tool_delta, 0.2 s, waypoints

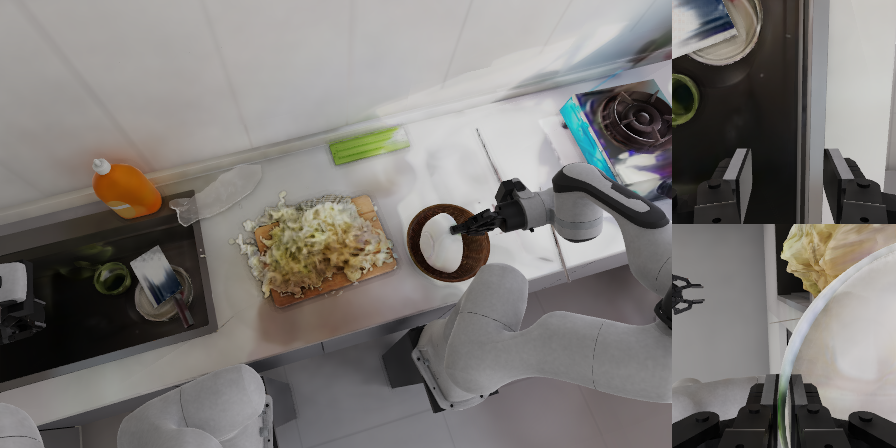R 306 1002 393, -96 15 -22, 15 99 1, 6. L -595 852 155, 0 100 0, 28 0 -96, 36. Camera 1372, 0 93 38, 100 0 0

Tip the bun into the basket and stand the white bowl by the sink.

R509496490503503498494 L500500500500500500501
